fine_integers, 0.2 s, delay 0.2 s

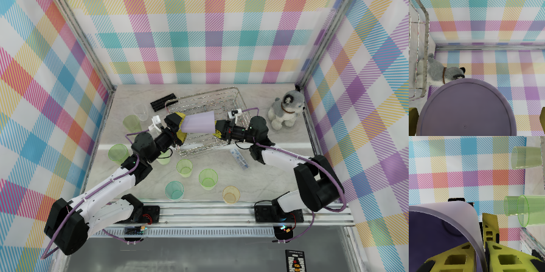R 292 -21 251, 27 96 -1, -3 -1 -100, 6. L 285 85 292, 75 -66 -1, 1 0 100, 91. Camera -161 -1 960, 50 1 -86, 0 -100 -1
29213,-2136,25108,-15699,2364,-1988,616,28487,8525,29248,14733,6668,6560,9116

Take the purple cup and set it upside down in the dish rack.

28606,-1513,25085,-15720,2201,-1815,0,28509,8523,28752,14826,6596,6512,9220
